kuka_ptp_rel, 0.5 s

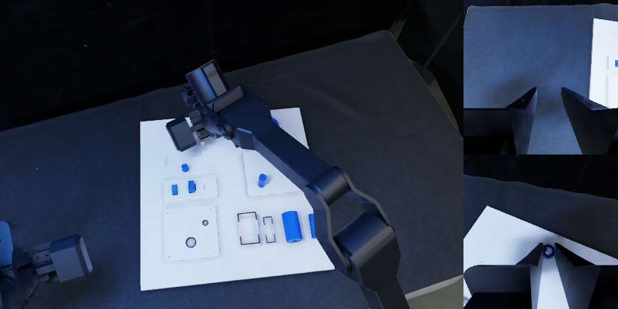R joints 18 139 120 -34 4 5, 585 -70 59, 58 12 -81, 20 -98 0, 11. L joints 4 80 63 -39 2 3, 362 267 157, 56 0 -83, 0 -100 0, 32. Camera 150 11 771, 42 -14 -90, -30 -95 0

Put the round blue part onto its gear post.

R: PTP_REL {A1 0.11, A2 0.62, A3 -0.22, A4 0.79, A5 0.10, A6 0.10}
R: GRIP(6.0)
L: GRIP(31.7)
